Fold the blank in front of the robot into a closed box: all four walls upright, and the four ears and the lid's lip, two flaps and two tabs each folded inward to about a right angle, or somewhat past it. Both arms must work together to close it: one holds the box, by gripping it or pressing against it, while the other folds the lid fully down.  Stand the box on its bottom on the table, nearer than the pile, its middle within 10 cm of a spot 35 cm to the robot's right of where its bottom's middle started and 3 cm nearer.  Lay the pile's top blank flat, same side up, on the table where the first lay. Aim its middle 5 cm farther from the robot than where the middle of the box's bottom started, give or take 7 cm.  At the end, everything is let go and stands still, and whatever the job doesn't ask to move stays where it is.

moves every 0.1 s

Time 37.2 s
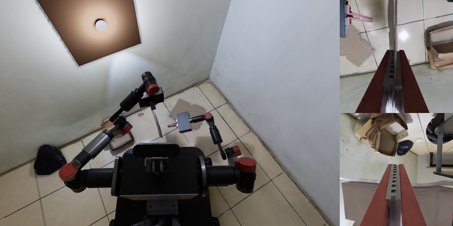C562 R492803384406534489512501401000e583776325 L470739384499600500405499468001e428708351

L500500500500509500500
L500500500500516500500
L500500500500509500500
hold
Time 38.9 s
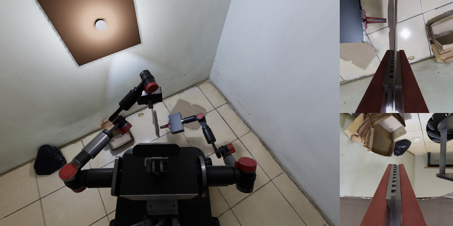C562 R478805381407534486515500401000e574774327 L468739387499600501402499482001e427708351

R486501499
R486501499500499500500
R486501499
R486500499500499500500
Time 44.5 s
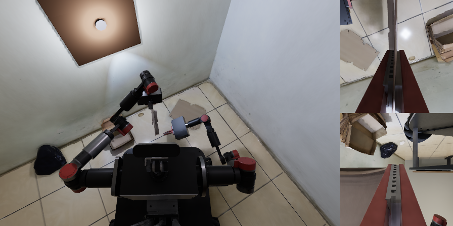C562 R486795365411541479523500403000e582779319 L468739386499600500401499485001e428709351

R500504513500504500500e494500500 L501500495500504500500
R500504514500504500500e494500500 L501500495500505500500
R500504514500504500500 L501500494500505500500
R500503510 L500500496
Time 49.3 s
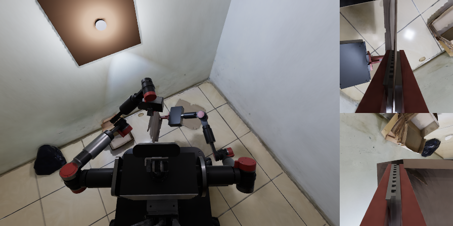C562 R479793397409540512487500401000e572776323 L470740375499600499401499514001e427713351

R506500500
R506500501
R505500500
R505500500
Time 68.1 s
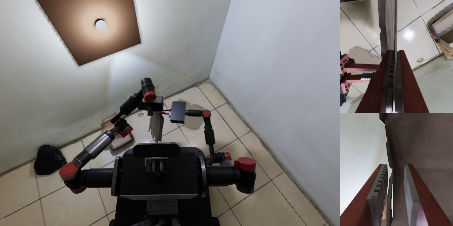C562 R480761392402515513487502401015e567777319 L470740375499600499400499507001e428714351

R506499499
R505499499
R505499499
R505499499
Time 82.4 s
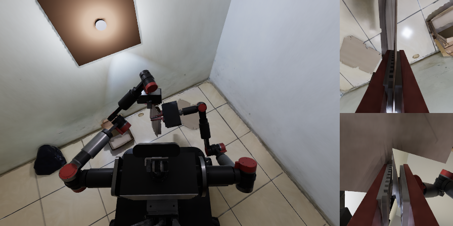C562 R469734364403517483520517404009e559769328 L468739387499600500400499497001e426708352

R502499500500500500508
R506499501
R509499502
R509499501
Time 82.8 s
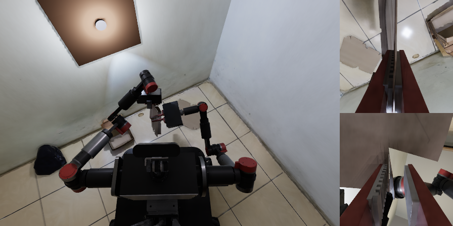C562 R471734363403517482521517404014e560769329 L467739387499600500400499498001e426708352

R508499501
R507499501
R506499501 Le505503497
R506498501 Le506503497
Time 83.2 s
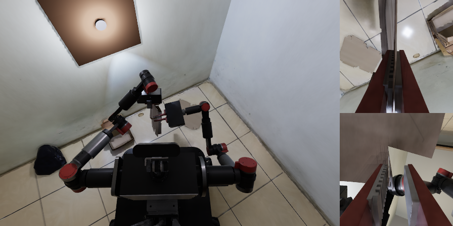C562 R474734364403517482521517404014e561769329 L468739387500600501400500498001e427708352

R506499501
R505499501
R504499501
R504499501
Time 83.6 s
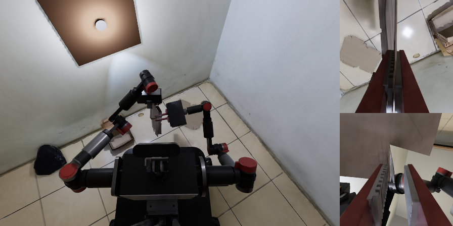C562 R476733364403517482521517404014e563769330 L468739387500600501400500498001e427708352

R504499501
R503500500
R502500500
R503499501
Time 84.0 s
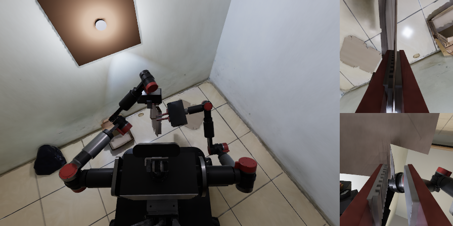C562 R477733365403517482521517404014e563769330 L468739387500600501400500498001e427709351

R503499501
R503500500
R503500500
R502500501
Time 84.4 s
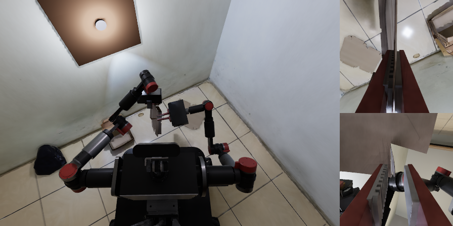C562 R478733365403517482521517404014e564769330 L468739387500600501400500498001e427709351

R502499501
R503499500
R503499500
R502500501
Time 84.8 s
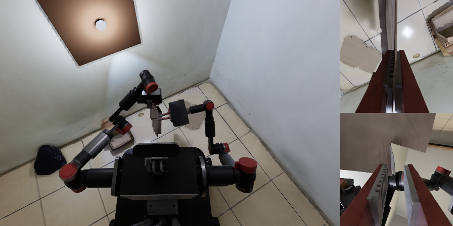C562 R479732365403517482521517404014e564769330 L468739387500600501400500498001e427709351

hold
hold
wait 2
R503505499499502500540 L500500500500496500500
R506510499499504500540 L500500500500491500500
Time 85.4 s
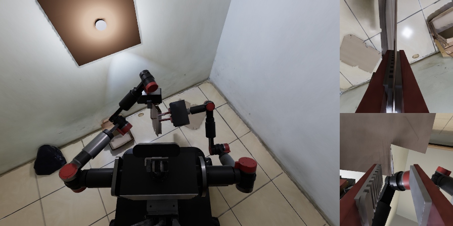C562 R481734365403517483519517403030e565770329 L468739387500600501400500493001e427709351

R507512499499504500536 L500500500500490500500
R507512499499504501523 L500500500500490500500
R507512499499505501511 L500500500500490500500
R507512499499505500500 L500500500500490500500
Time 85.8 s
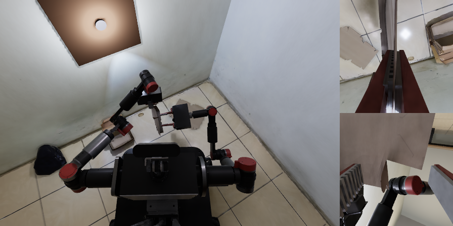C562 R484739364402516490513515402060e568775323 L468739387500600501402500478001e428709351

R504507499 L500500500500494500500
R504507499499502501500 L500500500500494500500
R506511499499504501500 L500500500500491500500
R507512499499505500500 L500500500500490500500
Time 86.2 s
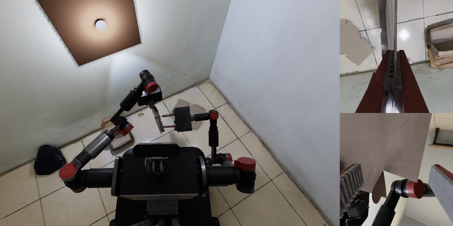C562 R486743364401515495508514401060e569778317 L468739387500600501406500466001e429710350

R507512499499505500500 L500500500500490500500
R507512499499504501500 L500500500500490500500
R507512499499504501500 L500500500500490500500
R504507500 L500500500500494500500
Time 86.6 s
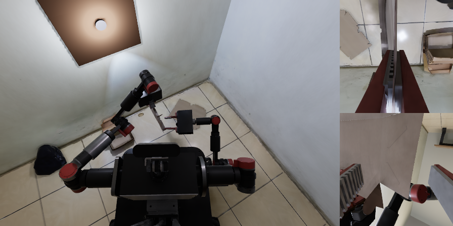C562 R489747364401514500501512401060e571782310 L468739387500600501412500453001e430710350

R504508499499503500500 L500500500500494500500
R506511499499504500500 L500500500500491500500
R507512499499504500500 L501500499500490500500
R507512499499505501500 L501500500500490500500e497498502
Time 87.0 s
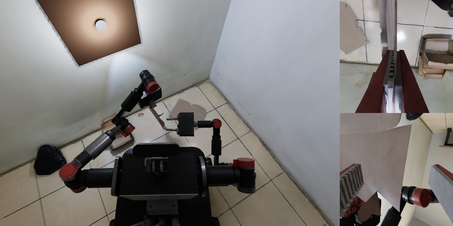C562 R491751364401514506496511401060e573784304 L468739387500600500419500442001e431710350

R507512499499505501500 L500500500500490500500e496498503
R507512499499504500500 L499500500500490500500
R504507499 L500500500500494500500
R504507499499503500500
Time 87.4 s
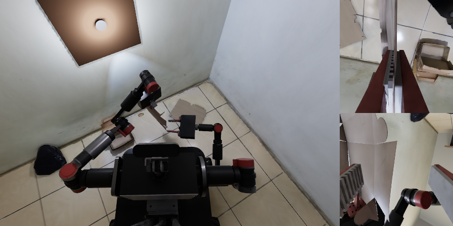C562 R494756363402514511490510401060e574785297 L468740387500600500426500433001e430710350

R506511499499504501500
R507513499499504501500
R507512499499505500500
R507512499499505500500
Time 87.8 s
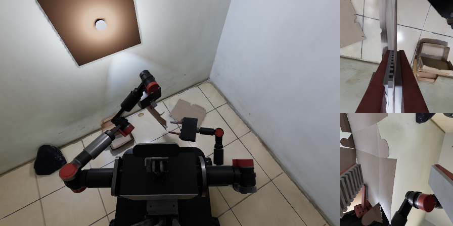C562 R497760363402513518483509402060e574786290 L468740387500600500426500433001e430710350

R507512499499504501500
R504507499
R495502501e492499498
R488501503e488499501 Le496497503
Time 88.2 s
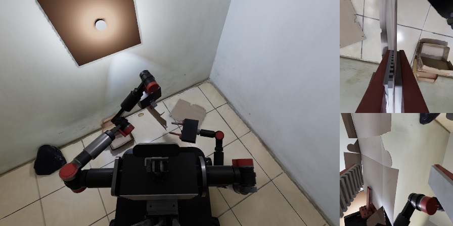C562 R497763364403513521480508402060e573786285 L468740386500600500426499433001e430710350

R486500503 Le495497503
R487500503
R487500504
R488500503
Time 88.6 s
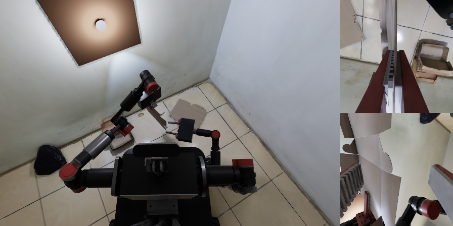C562 R491763365403513521480508402060e570786286 L468740386499600499426499433001e429710350

R488500503
R487501503
R487501503
R487500503
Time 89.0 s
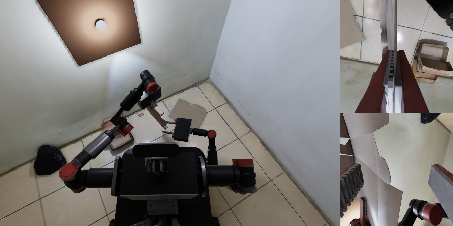C562 R486764366403513521480508402060e567785287 L468740386499600499426499433001e429710350

R487500504
R488500503
R495500504500500500460
R502500506500500500460
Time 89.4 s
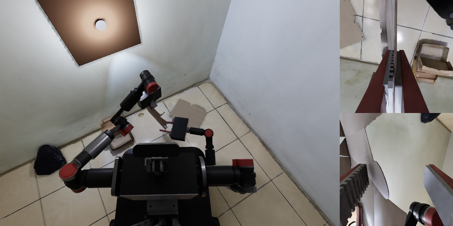C562 R482764367403513521480508402044e564785289 L468740386499600499426499433001e429710350

R501499506500499500460 L500500500500502500500
R499499505500498499470 L500500500500504500500
R496499502499496499482 L500500500500509500500
R494500500499494499494 L500500500500514500500
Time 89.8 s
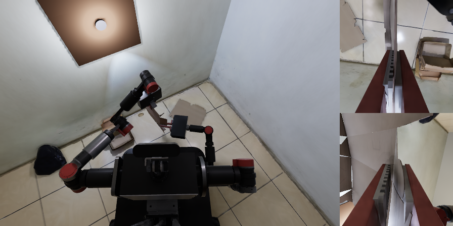C562 R481763369402514517484507402009e564784294 L468740386499600499420499441001e428710351

R491500498499492499500 L500500500500516500500
R489499495498491499500 L500500500500518500500
R489499494498491498500 L500500500500519500500
R488499495498492498500 L500500500500518500500
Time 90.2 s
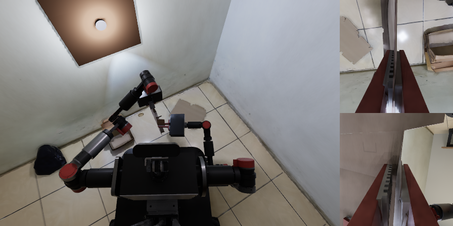C562 R477764367401517504497505400007e564782303 L468740386499600499407499464001e427709352

R487499496498492499500 L500500500500518500500
R487500497498491500500 L500500500500519500500
R487499498498491500500 L500500500500519500500
R487499498498491499500 L500500500500518500500
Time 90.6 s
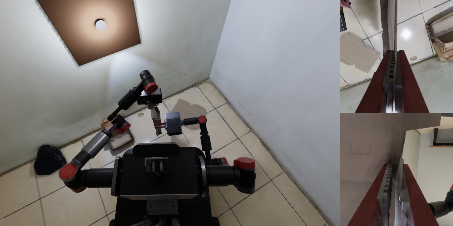C562 R471764366402517490511501401007e562780310 L468740386499600500400499492001e425708352

R494499499499495499508 L500500500500510500500
R501499500500499500508
R507499501 Le506504497
R510498501 Le507504496
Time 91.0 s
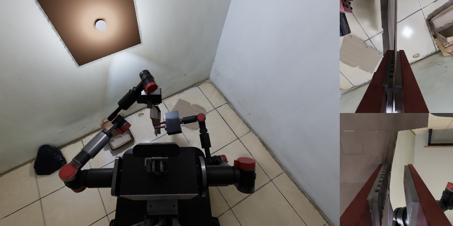C562 R472763365403518486514501401014e562778314 L468739387500600501400500497001e426708352

R511498501
R510498501
R509499501
R508499501
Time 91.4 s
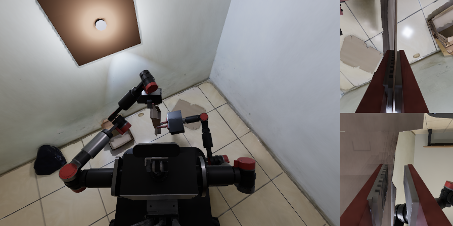C562 R476762366403518486514501401014e564779314 L468739387500600501400500498001e426708352

R506499500
R505499500
R506499501
R506499501
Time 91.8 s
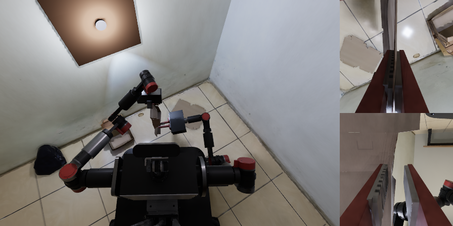C562 R478762366403518486514500401014e565779314 L468739387500600501400500498001e426708352

R505499500e498499500
R504499500e497499500
R504500501 Le505502497
R503500500 Le505502497
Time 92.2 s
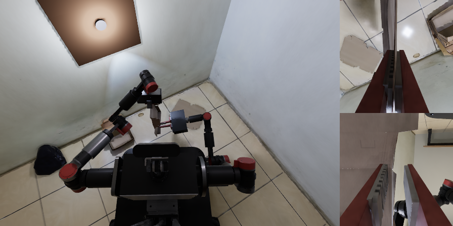C562 R480761366403518486514501401014e565779315 L468739387500600501400500498001e427709351

R503499500
R503499500
R503500500
R503500501
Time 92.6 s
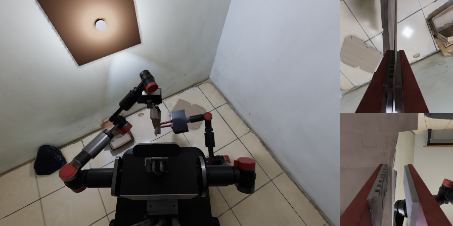C562 R482761367403518486514501401014e566779315 L468739387500600501400500498001e427709351

R503500501
R502499500
R502499500
R503500500
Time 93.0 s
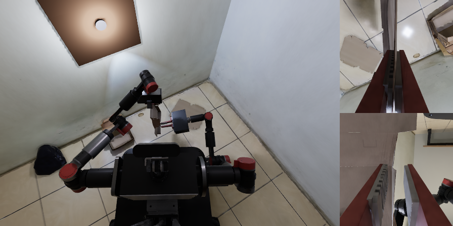C562 R483761367403518486514500401014e566779315 L468739387500600501400500498001e428709351

R503500500
R503500500
R503500500
hold
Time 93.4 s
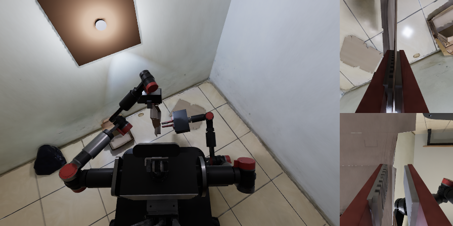C562 R484761367403518486514501401014e567779315 L468739387500600501400500498001e428709351

hold
hold
hold
R503505500500502499533 L500500500500495500500
R506510500501504498533 L499500500500491500500
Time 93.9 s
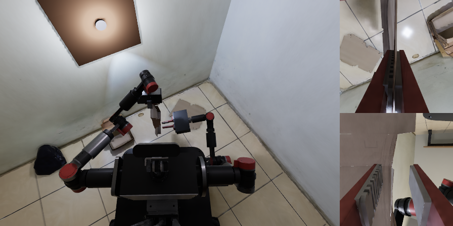C562 R485762367403519488513501401030e567779314 L468739387500600501400500493001e428709351

R507512500501505497523 L500500500500490500500
R507512500501505497511 L500500500500490500500
R507513500501505498500 L500500500500490500500
R506513500500505498500 L500500500500490500500
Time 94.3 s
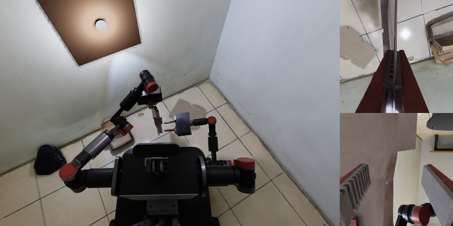C562 R488767367403522495505502400047e570782308 L468739387500600501403500478001e429709351

R506512500501505497500 L500500500500490500500
R507512500501506497500 L500500500500490500500
R507512500501506497500 L500500500500490500500
R507513500501505497500 L500500500500489500500
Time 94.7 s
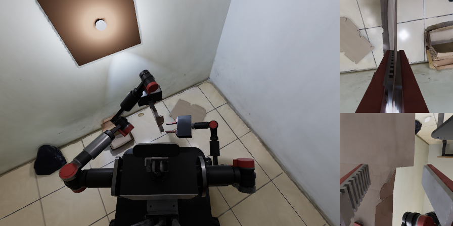C562 R491773367404527504497504400047e572784301 L468739387500600501407500462001e430710350

R507513500501505498500 L500500500500489500500
R507512500501505498500 L500500500500490500500
R507512499501505497500 L500500500500490500500
R507512499501505497500 L500500500500490500500e497498502
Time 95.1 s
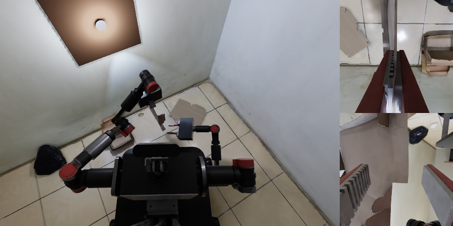C562 R494778367405530512489506401047e573786295 L468739387500600500415500448001e431710350

R507513500501505497500 L501500500500490500500e497498502
R507513500501505497500 L500500500500490500500
R507512499501505498500 L500500500500490500500
R507512500501505498500 L500500500500490500500
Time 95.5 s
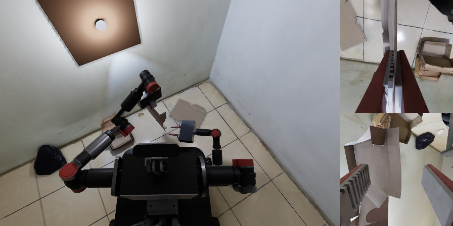C562 R496783367408533520482508402047e574786289 L468739387500600500424500435001e430710350

R498507502500503498500 L500500500500495500500
R489502503
R487501503
R487500503
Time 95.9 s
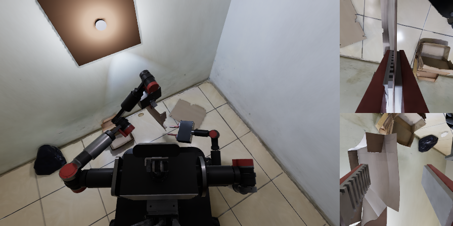C562 R493785368409535522480508402047e572786288 L468739387500600500426500433001e430710350

R486500504
R486500504 Le495497503
R487500503 Le495497503
R489500503
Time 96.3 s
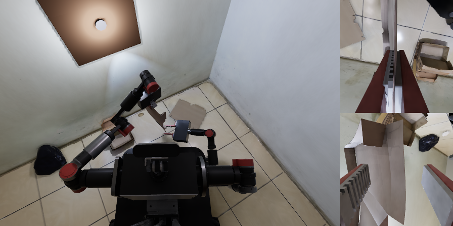C562 R488785369409535522480508402047e569786289 L467740386499600500426499433001e430710350

R496500503500500500460e492499502
R502500504500500500460e495499502
R500500503500499500470 L500500500500502500500
R498500502500498500482 L500500500500504500500
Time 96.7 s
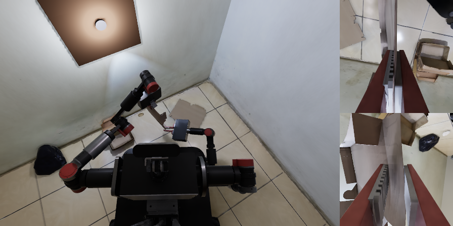C562 R487785371409535521480508402011e567785291 L468740386499600499424499435001e429710350

R496499499499496500494 L500500500500508500500
R494499497499494499500 L501500500500513500500
R491499494499492498500 L501500500500516500500
R489500492498492498500 L500500500500518500500
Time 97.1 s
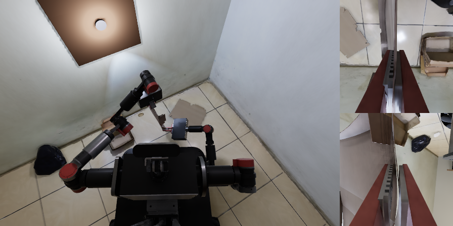C562 R484785369408537512490507401005e567784297 L468740386499600500413499452001e428709351

R489500492498492499500 L500500500500518500500
R488499492498491499500 L500500500500518500500
R493499496499495499500 L500500500500511500500
R493499498499496499500 L500500500500510500500
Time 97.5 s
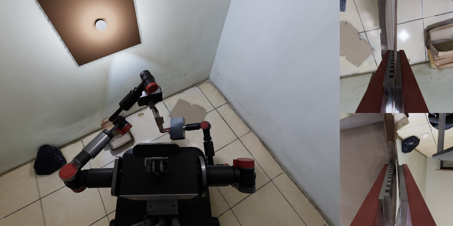C562 R480784366408538501500504400005e566783302 L468740386499600500404499472001e427709352

R489500496498493499500 L500500500500516500500
R492500497499495500500 L500500500499511500500
R492499497499495500500 L500500499499510500500
R489499497499493500500 L500500499500515500500
